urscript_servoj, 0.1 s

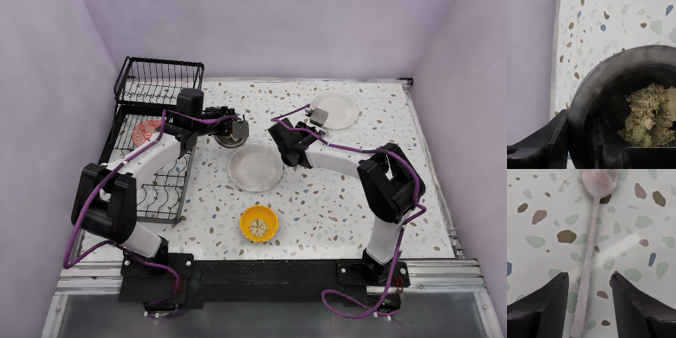R joints 41 106 66 -20 55 52, 383 -134 82, 75 -43 -50, -48 -88 3, 34. L joints -19 85 55 0 28 69, 404 114 186, 57 -69 -44, -68 -10 -73, 17. Camera -195 32 942, 49 1 -87, 4 -100 1
servoj([0.7070, 1.8547, 1.1605, -0.3490, 0.9536, 0.9160]) # right
rq_move(155) # right
servoj([-0.3271, 1.4841, 0.9684, 0.0032, 0.4907, 1.2106]) # left
rq_move(204) # left

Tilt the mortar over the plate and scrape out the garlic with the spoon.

servoj([0.7310, 1.9148, 1.1142, -0.2574, 0.9622, 0.9513]) # right
rq_move(154) # right
servoj([-0.3273, 1.4804, 0.9663, 0.0692, 0.4919, 1.2078]) # left
rq_move(255) # left
